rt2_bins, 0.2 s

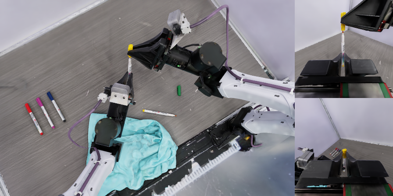R 372 -88 258, 75 64 18, 66 -67 -35, 13. L 345 -45 166, 71 -71 7, -71 -71 0, 9. Camera 157 2 752, 16 -10 -98, -53 -85 0

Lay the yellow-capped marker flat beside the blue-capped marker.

0 129 128 127 128 129 128 255 127 127 128 128 128 128 255
